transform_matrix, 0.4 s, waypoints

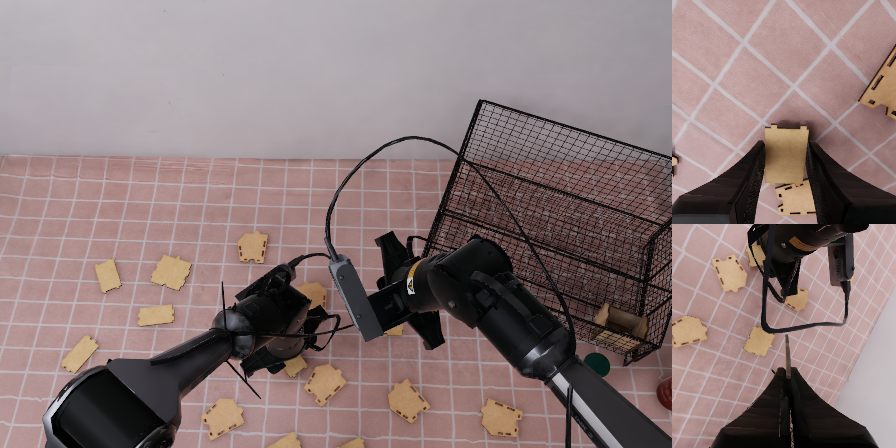R 299 -63 220, 30 25 -92, 82 43 38, 2. L 276 79 25, -1 1 -100, 62 -78 -1, 32. Camera 18 8 939, 47 0 -88, 0 -100 1
right matrix: -0.487 0.822 0.296 0.299 0.870 0.428 0.245 -0.063 0.075 0.377 -0.923 0.220; gripper: 0.002
left matrix: 0.783 0.622 -0.013 0.276 0.622 -0.783 0.007 0.079 -0.005 -0.013 -1.000 0.025; gripper: 0.032

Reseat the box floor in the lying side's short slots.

right matrix: -0.487 0.822 0.295 0.299 0.870 0.428 0.245 -0.063 0.075 0.376 -0.924 0.220; gripper: 0.000
left matrix: 0.785 0.619 -0.009 0.278 0.619 -0.785 0.006 0.077 -0.003 -0.010 -1.000 0.031; gripper: 0.022
